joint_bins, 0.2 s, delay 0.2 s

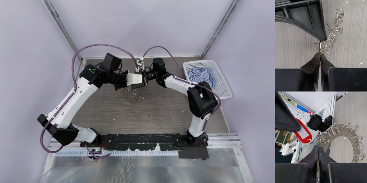R joints 30 109 74 22 -77 40, 277 56 231, -31 95 -4, 59 16 -79, 2. L joints -36 82 95 -66 19 53, 258 85 280, 26 -59 -77, -95 -2 -30, 3. Camera -112 15 856, 49 2 -87, 0 -100 -3

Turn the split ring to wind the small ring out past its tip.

128 128 128 128 128 128 0 128 129 129 128 128 128 0
